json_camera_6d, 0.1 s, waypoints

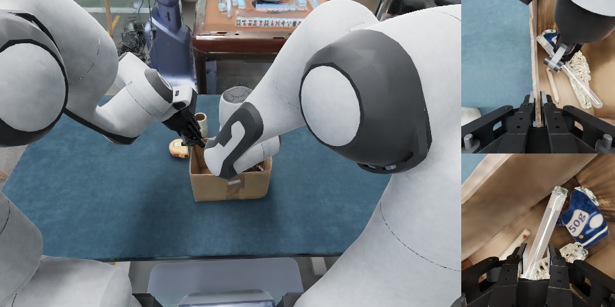R 13 57 874, -1 58 81, 81 48 -34, 25. L -90 -37 840, 52 53 66, -1 78 -62, 6. Camera 779, 2 -62 -78
{"right": {"position": [0.013, 0.057, 0.874], "rotation": [0.590, -0.654, 0.475, 0.808, 0.484, -0.337], "gripper": 0.025}, "left": {"position": [-0.090, -0.037, 0.840], "rotation": [0.853, -0.318, -0.414, -0.010, 0.783, -0.621], "gripper": 0.006}}

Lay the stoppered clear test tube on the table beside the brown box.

{"right": {"position": [0.014, 0.044, 0.851], "rotation": [0.650, -0.604, 0.461, 0.760, 0.528, -0.378], "gripper": 0.000}, "left": {"position": [-0.089, -0.033, 0.843], "rotation": [0.854, -0.314, -0.414, -0.015, 0.782, -0.623], "gripper": 0.000}}
